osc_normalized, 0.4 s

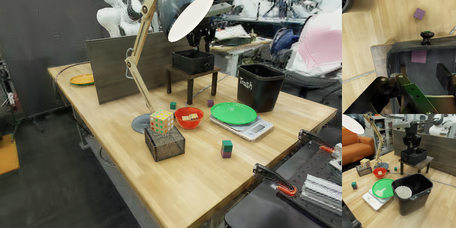R 664 -98 232, -6 -12 -99, 18 97 -13, 47. Camera 29 567 434, 69 -53 -49, -61 -79 -2

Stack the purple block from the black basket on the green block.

[-0.001, 0.001, -0.059, 0.044, 0.015, 0.015, 0.01]
